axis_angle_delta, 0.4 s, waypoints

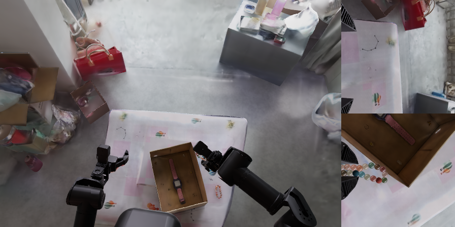R 453 -210 183, 31 20 -93, 83 -54 16, 19. L 469 227 204, 80 -12 -58, -14 -99 2, 94. Camera 78 -49 1401, 45 2 -89, 8 -100 1

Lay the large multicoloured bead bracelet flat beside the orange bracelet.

right position: 0.2 -5.4 -0.4; rotation: 0.10 -0.14 -0.98 6.8; gripper: 0.0
